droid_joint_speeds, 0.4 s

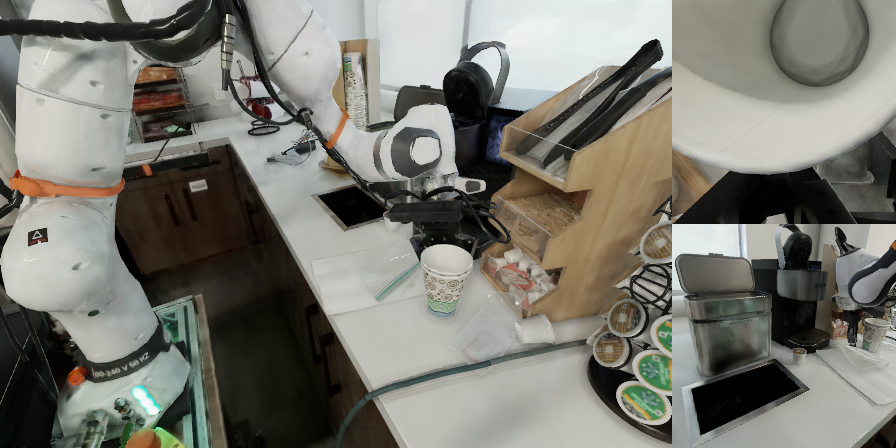R joints 8 25 -13 -113 -20 135 -17, 598 -106 27, -4 -33 -94, -47 84 -27, 38. Camera 199 -516 487, 32 80 -50, 91 -41 -9

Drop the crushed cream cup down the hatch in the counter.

[0.01, -0.03, 0.01, 0.02, 0.01, -0.06, -0.01, 1.00]
